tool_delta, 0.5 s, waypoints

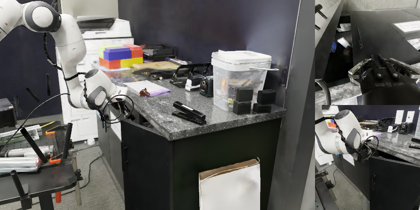R -134 560 1373, 45 78 43, -42 -24 88, 18. Camera 579, 0 34 94, 100 0 0

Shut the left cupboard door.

R487501507498498499501
